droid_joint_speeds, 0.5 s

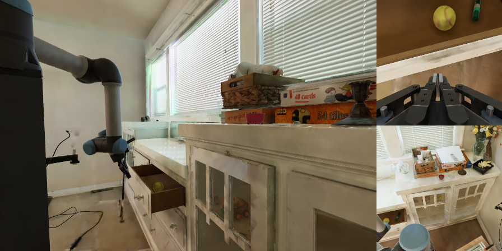R joints -151 6 84 -193 -111 56, 486 318 -307, 37 -21 -91, -49 -87 0, 1. Camera 23 -746 21, 67 74 -3, 74 -67 -2

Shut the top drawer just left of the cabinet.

[0.00, 0.08, -0.10, 0.02, 0.00, 0.00, 1.00]
